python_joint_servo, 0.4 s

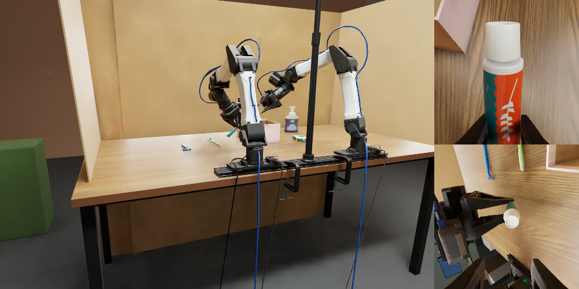R joints 24 104 82 -38 -49 47, 348 35 195, 1 83 -56, -17 -55 -82, 39. L joints 0 109 83 -66 32 85, 346 157 109, -4 -53 -85, -99 -6 9, 25. Camera -877 726 337, 91 -34 -23, -35 -94 0
right.servo_j([0.416, 1.813, 1.431, -0.663, -0.857, 0.821])
right.gripper.move(0.039)
left.servo_j([-0.001, 1.901, 1.448, -1.149, 0.553, 1.486])
left.gripper.move(0.025)

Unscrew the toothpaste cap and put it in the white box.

right.servo_j([0.452, 1.824, 1.434, -0.636, -0.826, 0.870])
right.gripper.move(0.040)
left.servo_j([-0.025, 1.854, 1.441, -1.140, 0.623, 1.531])
left.gripper.move(0.000)
